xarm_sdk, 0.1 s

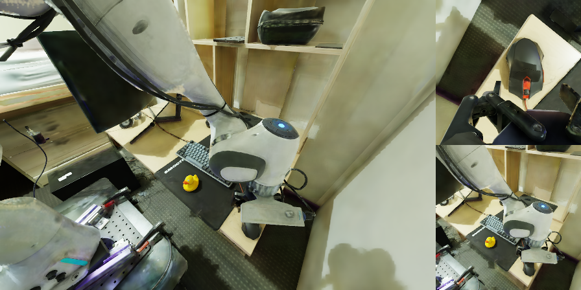R 409 -382 65, 0 0 -100, -50 87 0, 87. Camera 162 -418 552, 62 45 -65, 58 -81 -1
arm.set_servo_cartesian([408.7, -382.2, 65.1, 180.0, -0.2, -150.1])
arm.set_gripper_position(847)

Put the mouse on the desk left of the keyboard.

arm.set_servo_cartesian([408.5, -381.3, 48.1, 180.0, -0.2, -146.8])
